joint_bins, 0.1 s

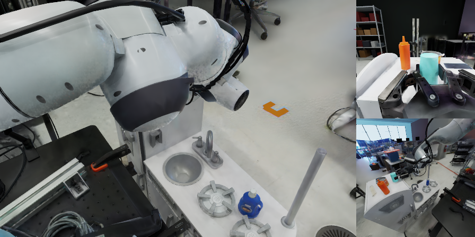R joints -14 76 38 -76 60 115 42, 629 403 422, -12 99 0, 99 12 0, 44. Camera 190 -365 924, 40 62 -67, 84 -54 0

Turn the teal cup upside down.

129 130 127 130 127 127 127 11
